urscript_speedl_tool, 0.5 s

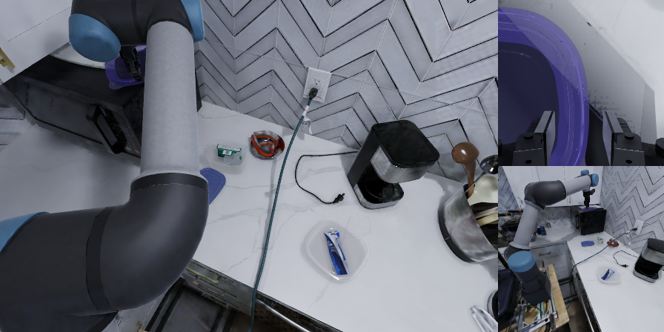R -305 438 638, -12 95 28, 34 31 -89, 34. Camera 827, 0 81 59, 100 0 0

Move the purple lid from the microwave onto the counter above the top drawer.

speedl(in_tool([-0.009, 0.001, 0.041, 0.00, 0.01, 0.04]), a=5)
rq_move(152)
